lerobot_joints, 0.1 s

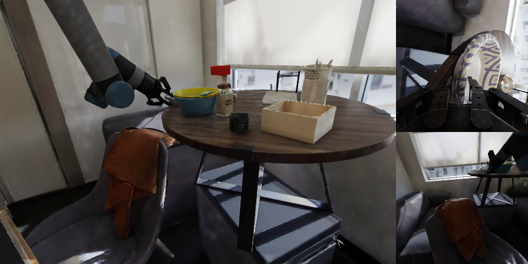R joints -193 -49 121 -213 -93 -87, 662 -25 30, 74 -23 -63, 61 -18 77, 21. Camera 72 -612 203, 74 56 -37, 58 -81 -5
{"j1.pos": -192.5, "j2.pos": -48.9, "j3.pos": 121.3, "j4.pos": -213.2, "j5.pos": -93.5, "j6.pos": -87.3, "grip.pos": 25}

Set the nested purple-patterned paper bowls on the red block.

{"j1.pos": -192.6, "j2.pos": -48.7, "j3.pos": 121.0, "j4.pos": -213.2, "j5.pos": -93.4, "j6.pos": -87.4, "grip.pos": 25}
